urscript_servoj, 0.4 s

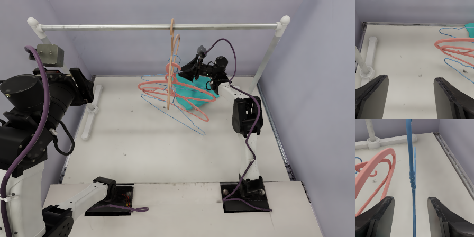R joints 11 136 109 41 -66 14, 551 -29 240, 20 98 9, 98 -20 -3, 33. L joints -13 58 102 -54 -13 -2, 251 291 473, 98 1 -19, 1 -100 0, 44. Camera -105 14 851, 52 -2 -86, -2 -100 2
servoj([0.1972, 2.3755, 1.8983, 0.7115, -1.1582, 0.2477]) # right
rq_move(157) # right
servoj([-0.2304, 1.0184, 1.7816, -0.9502, -0.2265, -0.0333]) # left
rq_move(124) # left

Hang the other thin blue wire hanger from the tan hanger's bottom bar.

servoj([0.1104, 2.0389, 1.5962, 0.5493, -1.1363, 0.1362]) # right
rq_move(125) # right
rq_move(126) # left
